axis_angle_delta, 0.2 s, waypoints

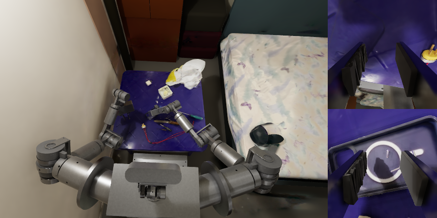R 536 69 39, 31 35 -88, 45 -87 -19, 35. L 437 293 103, -29 -11 -95, 35 -94 0, 30. Camera -28 -27 1398, 40 1 -92, 5 -100 1

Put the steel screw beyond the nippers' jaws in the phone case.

right position: 0.2 -0.1 0.0; rotation: -0.43 -0.89 -0.14 0.3; gripper: 3.4
left position: 0.0 0.0 0.0; gripper: 3.0
